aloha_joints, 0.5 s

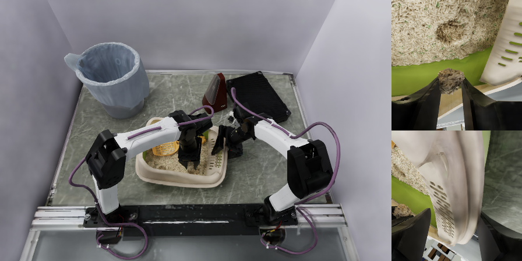R joints 20 89 56 -42 -29 30, 229 -116 86, 4 53 -85, -8 -84 -53, 60. L joints -54 106 87 -66 5 -47, 171 3 108, -1 -13 -99, -11 -98 13, 29. Camera -177 8 946, 52 -3 -86, -1 -100 2
[-0.939, 1.849, 1.521, -1.145, 0.086, -0.825, 0.33, 0.352, 1.562, 0.984, -0.730, -0.510, 0.529, 0.69]

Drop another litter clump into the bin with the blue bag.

[-0.700, 1.704, 1.701, -1.332, -0.071, -0.619, 0.00, 0.352, 1.562, 0.984, -0.730, -0.510, 0.529, 0.23]
